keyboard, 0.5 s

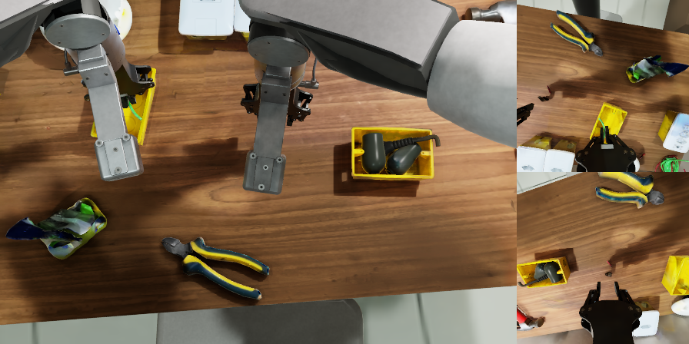R 17 774 271, 0 100 -1, -98 0 19, 32. L -184 768 292, 0 100 1, -97 0 -24, 4. Camera 850, -1 97 24, 100 1 0

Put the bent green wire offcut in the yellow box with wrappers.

R> a3 f1 w1 x1 L> a9 f28 w3 e1 x4
